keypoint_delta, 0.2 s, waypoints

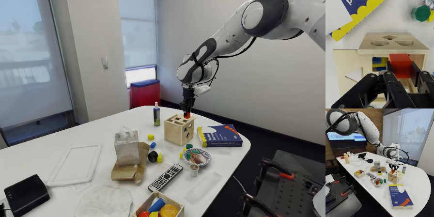R 138 409 976, -3 100 4, -64 1 -77, 29. Camera 609, -1 36 93, 100 2 0

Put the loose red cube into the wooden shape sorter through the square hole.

R494501522478501473516499519
